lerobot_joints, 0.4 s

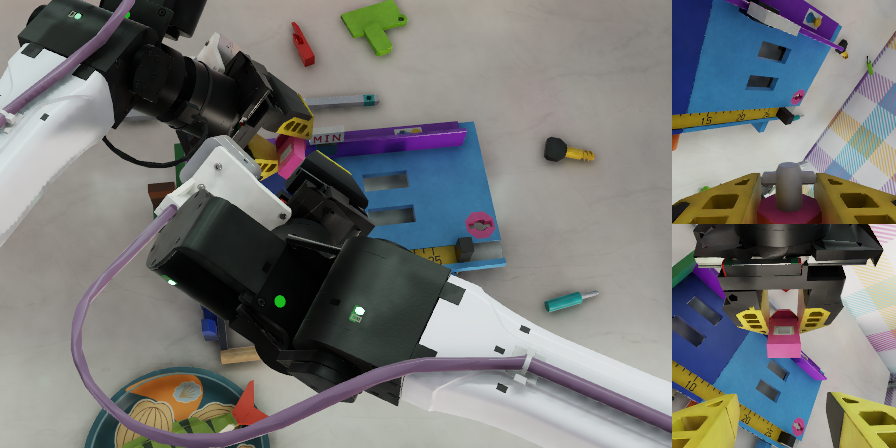R joints 63 98 93 -53 44 -4, 294 3 251, 79 2 -62, 50 -61 62, 43. L joints -25 115 106 -55 39 -64, 383 7 187, 3 -70 -71, 48 -62 62, 26. Camera 3 2 859, 40 -5 -91, -3 -100 4
{"right_j1.pos": 62.9, "right_j2.pos": 98.1, "right_j3.pos": 93.2, "right_j4.pos": -53.0, "right_j5.pos": 43.8, "right_j6.pos": -3.5, "right_grip.pos": 47, "left_j1.pos": -25.4, "left_j2.pos": 115.2, "left_j3.pos": 106.0, "left_j4.pos": -55.4, "left_j5.pos": 38.6, "left_j6.pos": -63.6, "left_grip.pos": 28}

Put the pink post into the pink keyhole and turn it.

{"right_j1.pos": 62.9, "right_j2.pos": 98.1, "right_j3.pos": 92.9, "right_j4.pos": -53.0, "right_j5.pos": 43.8, "right_j6.pos": -3.5, "right_grip.pos": 47, "left_j1.pos": -25.8, "left_j2.pos": 115.1, "left_j3.pos": 104.8, "left_j4.pos": -56.1, "left_j5.pos": 40.0, "left_j6.pos": -64.3, "left_grip.pos": 0}
